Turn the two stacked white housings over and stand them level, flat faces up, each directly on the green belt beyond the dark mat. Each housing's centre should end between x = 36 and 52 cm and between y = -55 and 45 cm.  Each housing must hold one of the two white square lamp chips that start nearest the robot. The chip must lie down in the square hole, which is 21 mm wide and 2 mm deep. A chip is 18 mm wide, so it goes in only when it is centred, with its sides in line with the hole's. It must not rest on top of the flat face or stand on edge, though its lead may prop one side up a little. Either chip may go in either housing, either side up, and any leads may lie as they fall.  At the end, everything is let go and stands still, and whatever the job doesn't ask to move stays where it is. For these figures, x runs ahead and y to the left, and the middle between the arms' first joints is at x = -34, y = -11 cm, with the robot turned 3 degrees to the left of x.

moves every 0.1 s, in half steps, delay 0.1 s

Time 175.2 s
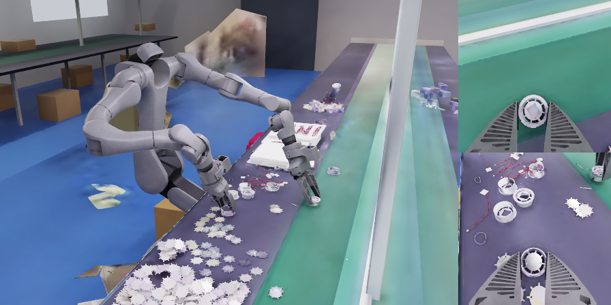C519 R498696636532586540578500438049e389623605 L585695653539588474439503420057e504587735

L491512505
L495510504
L496502499500500500516
L497500499500500500516
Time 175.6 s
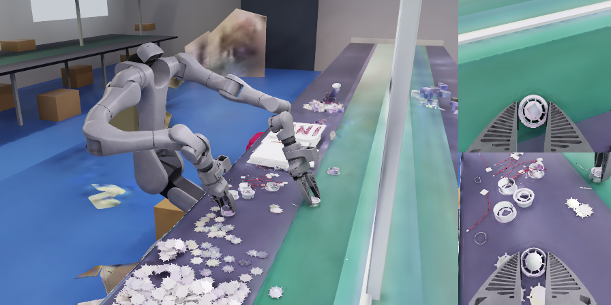C519 R498696636532586540578500438049e389623605 L585696654540588474439504421061e505589737

L497502499500500500512e498492494
L496502501
L511472502
L499462498
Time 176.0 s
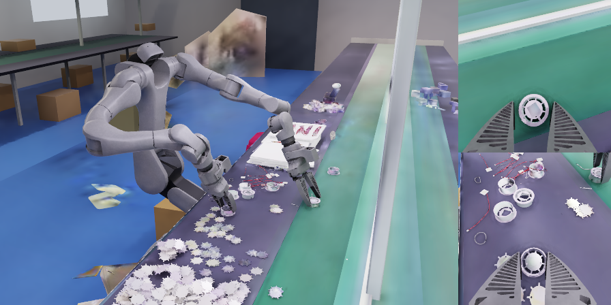C519 R498696636532586540578500438049e389623605 L584695654540588474440504420071e505589737

L496462501
L494460500
L494478500
L494496502
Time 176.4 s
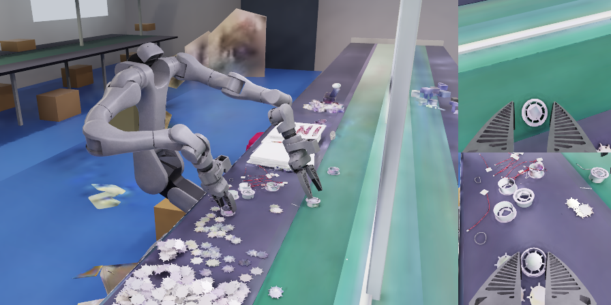C519 R498696636532586540578500438049e389623605 L585687653540588473440504420071e507587740

L492504503
L492506501
L491506499
L491506499
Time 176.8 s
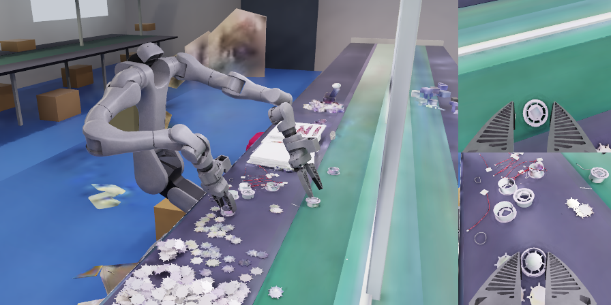C519 R498696636532586540578500438049e389623605 L585687654540588474440504420071e507587741

L496502501
hold
hold
hold
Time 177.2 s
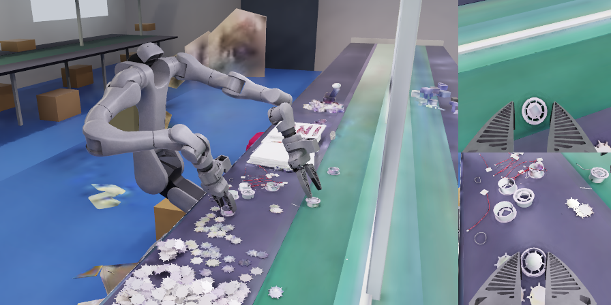C519 R498696636532586540578500438049e389623605 L584687654540588474439504421071e507586741

hold
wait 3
R500492500 L494496500497500503507e507502513
R500484500 L488492502492500507507e514512533
R503464503507500495500 L474482511484500514505
